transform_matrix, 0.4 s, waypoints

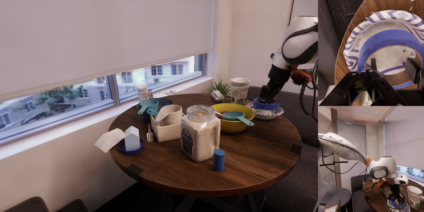R 541 -222 64, 27 -3 -96, 17 98 2, 49. Camera 303 626 393, 68 -63 -38, -70 -71 -7
matrix: -0.948 0.172 0.267 0.541 0.170 0.985 -0.031 -0.222 -0.268 0.016 -0.963 0.064; gripper: 0.049

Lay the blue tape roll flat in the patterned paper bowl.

matrix: -0.942 0.173 0.289 0.546 0.168 0.985 -0.041 -0.224 -0.291 0.010 -0.957 0.038; gripper: 0.068
